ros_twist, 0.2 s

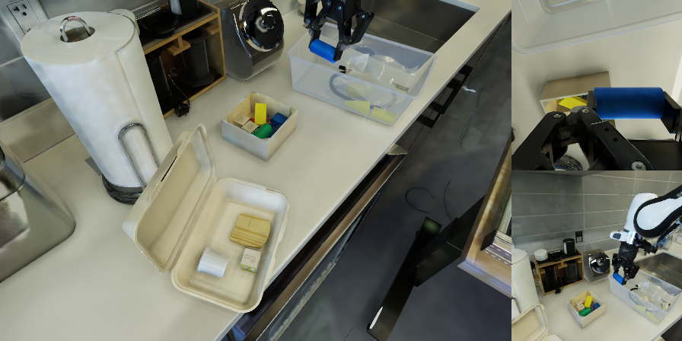R 541 178 186, 2 22 -97, -99 13 1, 60. Camera 284 728 555, 38 -46 -80, -78 -63 0

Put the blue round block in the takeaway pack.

twist: {linear: {x: -0.029, y: 0.265, z: -0.047}, angular: {x: 0.03, y: -0.04, z: -0.82}}
gripper: {position: 0.019}
